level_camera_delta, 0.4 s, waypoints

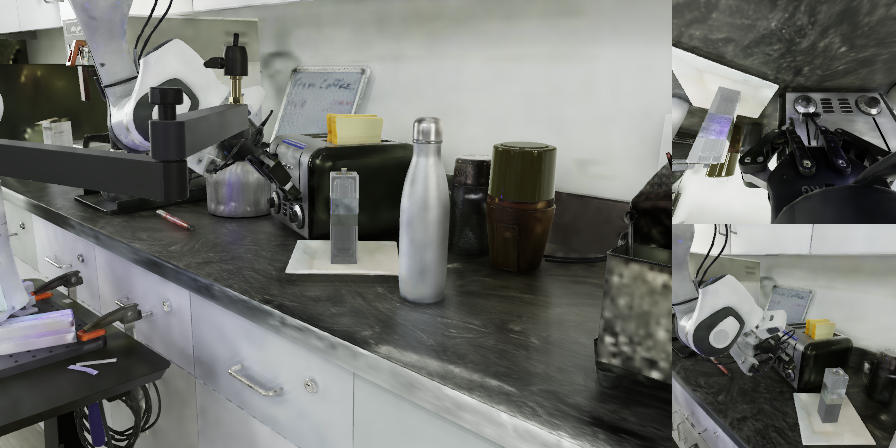R -87 229 1131, 60 75 27, -42 1 91, 31. Camera 332, 0 25 97, 100 0 0

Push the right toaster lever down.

R498492499500500501539
